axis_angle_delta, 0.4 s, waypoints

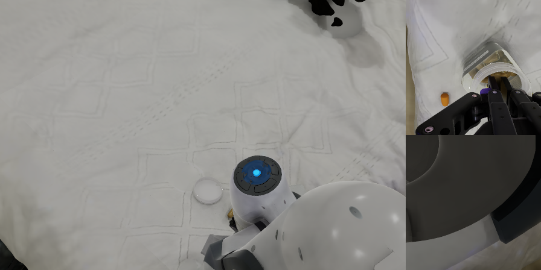R 535 -112 92, 2 -18 -98, 94 34 -4, 9. Camera 268 243 1011, 49 -37 -79, -61 -80 0

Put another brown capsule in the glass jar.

position: -0.1 0.1 0.3; gripper: 2.4
